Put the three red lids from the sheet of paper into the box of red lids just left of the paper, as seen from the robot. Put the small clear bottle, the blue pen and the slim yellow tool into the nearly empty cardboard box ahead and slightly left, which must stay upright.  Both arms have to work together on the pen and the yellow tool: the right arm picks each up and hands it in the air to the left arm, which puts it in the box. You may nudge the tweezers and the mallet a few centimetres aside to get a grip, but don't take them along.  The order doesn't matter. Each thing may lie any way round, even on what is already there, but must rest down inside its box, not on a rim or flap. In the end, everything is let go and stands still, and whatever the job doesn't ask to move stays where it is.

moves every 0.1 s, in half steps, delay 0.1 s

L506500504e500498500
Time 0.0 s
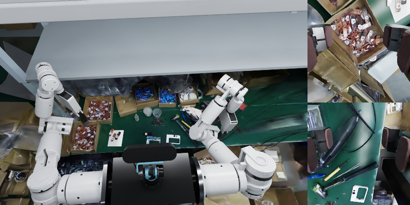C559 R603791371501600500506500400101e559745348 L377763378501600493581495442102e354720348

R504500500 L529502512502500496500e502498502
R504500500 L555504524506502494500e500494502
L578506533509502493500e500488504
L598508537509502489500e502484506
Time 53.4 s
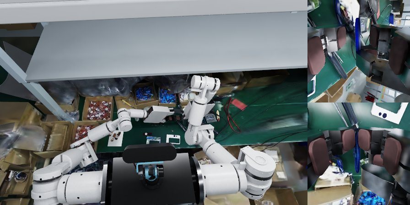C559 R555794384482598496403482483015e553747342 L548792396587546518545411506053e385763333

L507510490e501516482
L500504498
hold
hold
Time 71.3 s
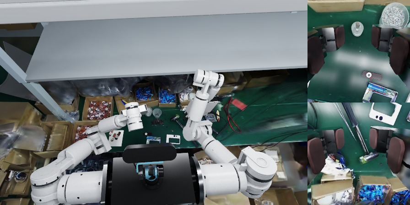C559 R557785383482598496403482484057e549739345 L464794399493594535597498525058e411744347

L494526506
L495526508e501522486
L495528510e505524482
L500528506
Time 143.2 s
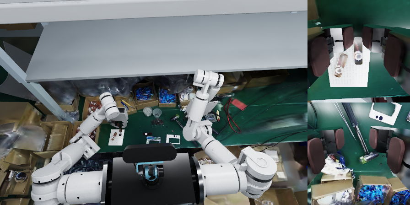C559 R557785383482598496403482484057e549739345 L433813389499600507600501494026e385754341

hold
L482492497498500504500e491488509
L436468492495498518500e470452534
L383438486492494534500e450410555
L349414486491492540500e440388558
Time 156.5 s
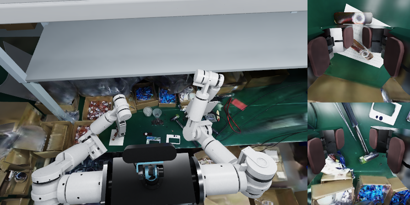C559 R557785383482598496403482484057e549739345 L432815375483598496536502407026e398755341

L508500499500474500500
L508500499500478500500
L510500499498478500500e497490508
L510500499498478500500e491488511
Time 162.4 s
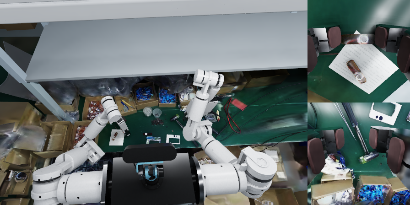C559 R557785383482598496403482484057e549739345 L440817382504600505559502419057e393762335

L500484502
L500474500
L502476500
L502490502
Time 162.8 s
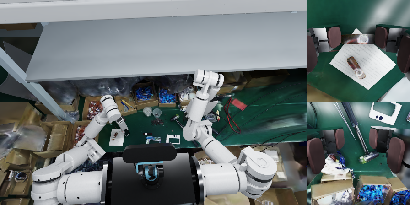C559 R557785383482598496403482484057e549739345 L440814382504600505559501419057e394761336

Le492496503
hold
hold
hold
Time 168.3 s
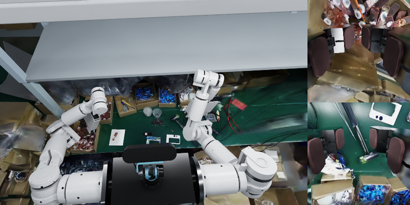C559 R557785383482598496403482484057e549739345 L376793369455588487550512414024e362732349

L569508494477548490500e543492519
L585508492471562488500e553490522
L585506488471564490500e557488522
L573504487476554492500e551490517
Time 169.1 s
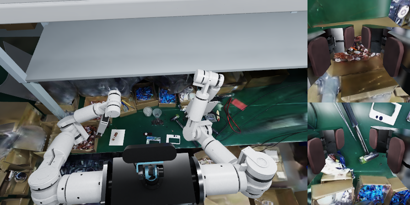C559 R557785383482598496403482484057e549739345 L399795365457590488493484402024e376729354

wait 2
L508512499496504496500e496506498
L529542492489514483500e487520489
L551570485484522473500e473536478
L559578484484526469500e470542474
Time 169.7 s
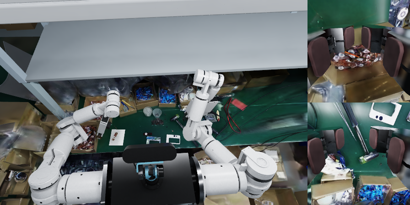C559 R557785383482598496403482484057e549739345 L404801365464592486483479404024e374731353

L553566487490526471500e470538474
L535542492493516480500e479526481
L512516497497506492500e491510491
hold
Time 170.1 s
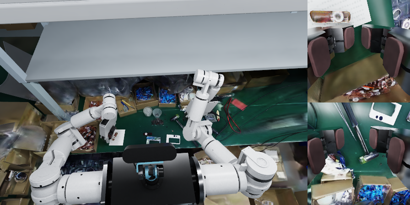C559 R557785383482598496403482484057e549739345 L413813362479596484464477410024e370738348

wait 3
L500502500
L498504502
L498504504e521532489
L500504504e529538486
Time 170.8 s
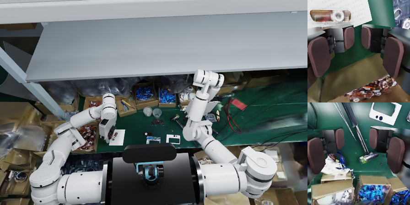C559 R557785383482598496403482484057e549739345 L412813363479596484464477410024e370739348

L506506498
L502504500
L500504502e517520491
Le521526489
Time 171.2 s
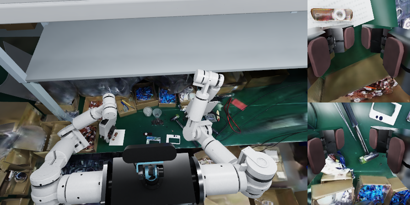C559 R557785383482598496403482484057e549739345 L413814364479596484464477410024e373743346

L504504496
L502504498
L502506500
Le514514493
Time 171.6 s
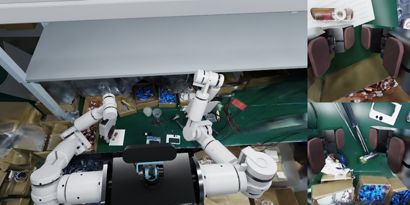C559 R557785383482598496403482484057e549739345 L413814364479596484464477410024e375746345

Le514514493
hold
hold
hold
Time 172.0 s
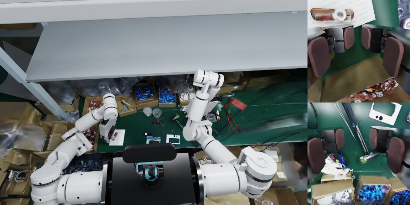C559 R557785383482598496403482484057e549739345 L413815364479596484464477410024e376748344

L504500498
L508500495
L506502496
L504502496500494500500e516516493
L506500494502488500500e519518489
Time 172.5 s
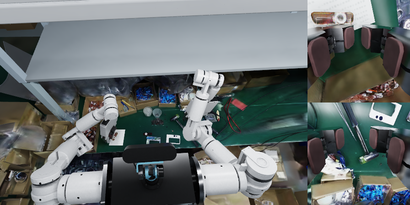C559 R557785383482598496403482484057e549739345 L414815363479596484464477409024e378749344

L511502493502488500500
L506500494500488500500
L506500496500488500500
L506500496500490500500
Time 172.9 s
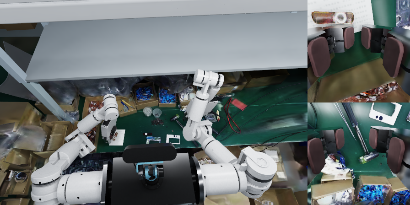C559 R557785383482598496403482484057e549739345 L415815362480597483473478406024e380751343

L504500496500494500500
L504502496500494498500
L504502498500492498500
L504500498500492500500
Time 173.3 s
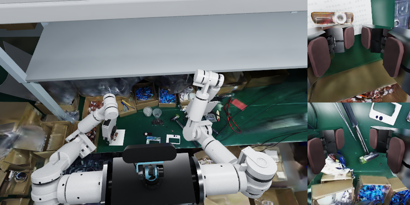C559 R557785383482598496403482484057e549739345 L416815362482597482478478405024e381752342

L504500496500494500500
L504500496502494500500
L504500498502492500500
L504500498500492500500
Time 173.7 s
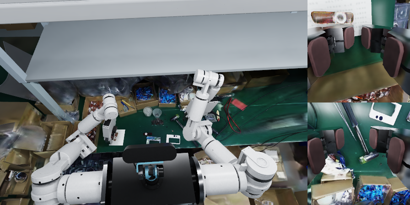C559 R557785383482598496403482484057e549739345 L417815361483597482484479404024e381753342

L504500498500492500500
L504502496500494500500
L504502496500494500500
Le492494503
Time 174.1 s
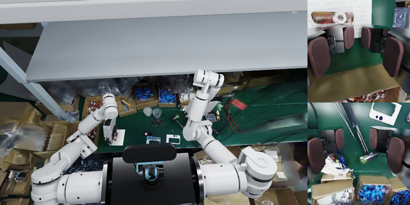C559 R557785383482598496403482484057e549739345 L418815361484597481489479403024e382753341

Le490494503
hold
hold
hold
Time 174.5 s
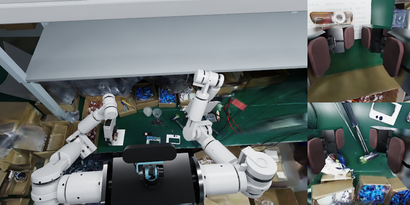C559 R557785383482598496403482484057e549739345 L418815360484597481490479403024e381753341

L506500498500490500500
L510498497502482500500
L512498495502480500500
L512500495500482498500
L506500498500490498500e492496501
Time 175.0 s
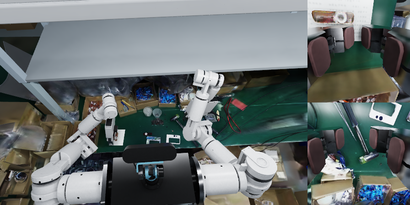C559 R557785383482598496403482484057e549739345 L420815360486597480503480402024e382754341

L506500498502490500500e490494503
L506500498502488502500
L508500499500488500500
L508500499500488500500
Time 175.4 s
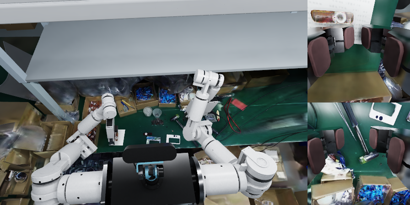C559 R557785383482598496403482484057e549739345 L421815359488597480511481402024e382754341

L506500498500490500500
L506500498500492500500
L504502498500492500500e490496503
L504502498502494500500e488494503
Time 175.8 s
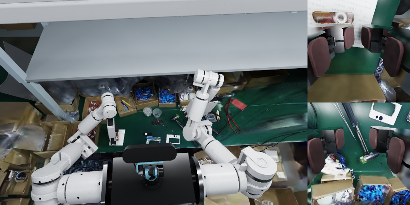C559 R557785383482598496403482484057e549739345 L423815359490597479518481404024e383754341

L500500500502494500500
L504500500500492500500
L504500500500492500500
L504500500502494500500
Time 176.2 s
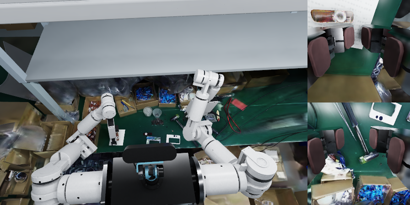C559 R557785383482598496403482484057e549739345 L424815359491597479524482405024e382754340

L506500498502494500500
L504500498500492500500
L504500498500492500500e494494504
L506500500500494500500e494494504
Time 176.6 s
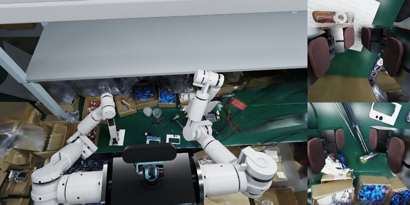C559 R557785383482598496403482484057e549739345 L425815359492598480529483406024e382754340

L502500500500494502500
L502500500502494500500
hold
hold
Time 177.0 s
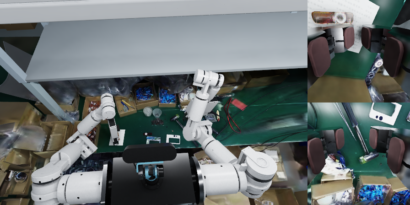C559 R557785383482598496403482484057e549739345 L426815359493598480532483407024e382754340

hold
hold
L495500508504500506500
L491498513507502511500
L491498513507502509500
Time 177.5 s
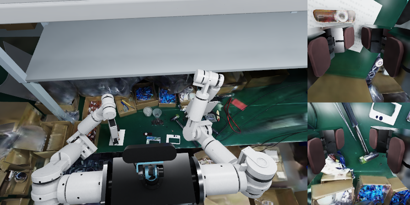C559 R557785383482598496403482484057e549739345 L425815359490598482533486407024e382754341

L495500510506502504500
L495500510506502504500
L495500512508502505500
L495502512508502505500
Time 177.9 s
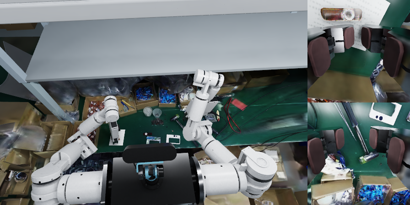C559 R557785383482598496403482484057e549739345 L424815362485598487532492406024e383753341

L497502510506502504500
L497502510506502504500
L497502508506500504500e516510495
L497500508504500504500e518512493
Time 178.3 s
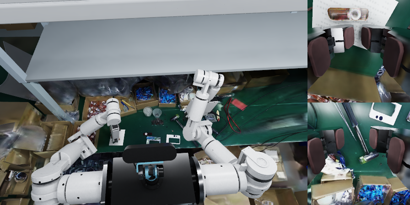C559 R557785383482598496403482484057e549739345 L422815365482598492532498405024e384753342

L500502506504502502500
L500502504
L502502500
L504500502
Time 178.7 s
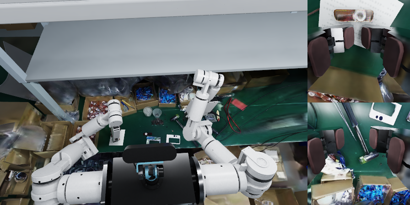C559 R557785383482598496403482484057e549739345 L423815366480598495531501405024e386754341

Le518510495
L504500500500494500500e523512491
L508502497500488500500
L506500498500488500500
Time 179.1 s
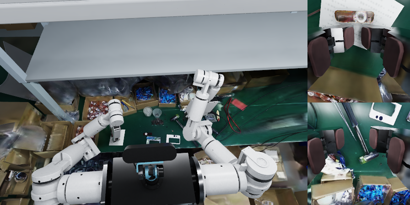C559 R557785383482598496403482484057e549739345 L423815366480598494534501406024e388756340

L506500498500490498500
L504500500500488498500
L504500500500488500500
hold
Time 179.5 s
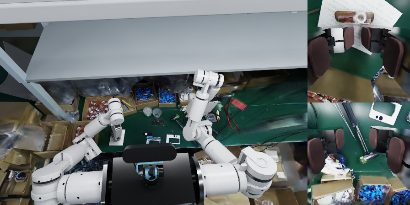C559 R557785383482598496403482484057e549739345 L424815366481598493542501409024e390756340

L504500498500494500500
L504502498500488498500
L506502500500488498500
L506500500500488500500
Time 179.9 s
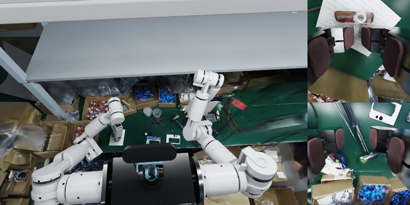C559 R557785383482598496403482484057e549739345 L425816366482598491548501412024e391757339

L506500500500488500500
L504500498500492498500
hold
Le492496503
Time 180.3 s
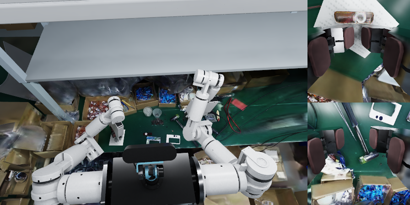C559 R557785383482598496403482484057e549739345 L426816366483598490554501416024e392757339

Le492494505
hold
hold
hold
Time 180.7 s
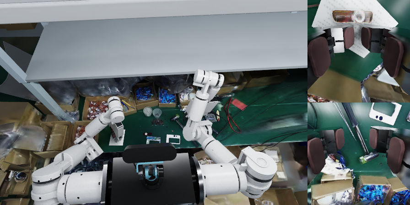C559 R557785383482598496403482484057e549739345 L426816365483598490555500416024e392757339

L506500502502488500500
L510498503502476500500
L512498503500474498500
L512500503500474498500
L510500501502480498500e492496503
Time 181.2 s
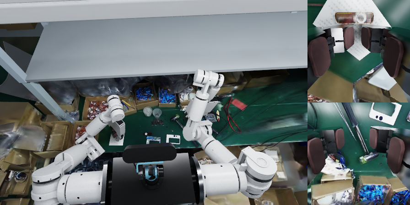C559 R557785383482598496403482484057e549739345 L428815367486598489568501427024e393757339

L508502503502492498500e483490509
L504500506
L504500506
L504500506
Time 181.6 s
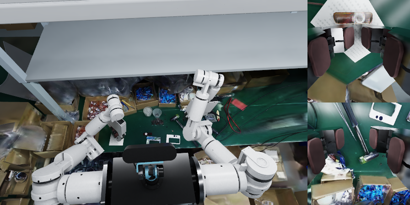C559 R557785383482598496403482484057e549739345 L429816367487599488573501431024e393757339

L504500506
L504500504
L504500502e489490507
L504500502e487490507
